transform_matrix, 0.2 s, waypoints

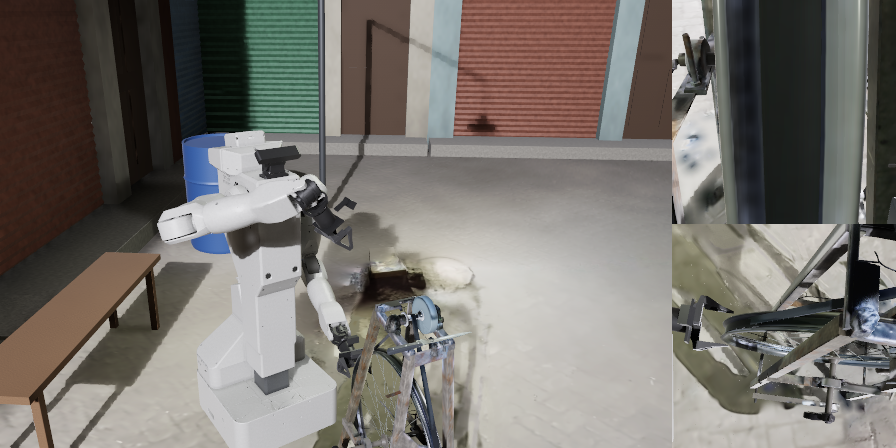R 636 -48 1163, 4 56 -83, 100 -7 0, 89. L 501 123 551, 95 -20 -23, -21 -98 -1, 83. Base. Head 0 41. Camera 2045 -982 1840, -79 51 -34, 54 84 0
right matrix: 0.060 0.997 0.039 0.636 0.828 -0.071 0.557 -0.048 0.558 -0.001 -0.830 1.163; gripper: 0.089
left matrix: 0.220 -0.209 0.953 0.501 -0.055 -0.978 -0.202 0.123 0.974 -0.008 -0.227 0.551; gripper: 0.083
base: 0.000 0.000 0.000
head: 0.000 0.715

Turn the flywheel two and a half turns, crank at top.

right matrix: 0.060 0.997 0.039 0.636 0.828 -0.072 0.557 -0.047 0.558 -0.001 -0.830 1.163; gripper: 0.090
left matrix: 0.220 -0.209 0.953 0.493 -0.055 -0.978 -0.202 0.129 0.974 -0.008 -0.227 0.511; gripper: 0.084
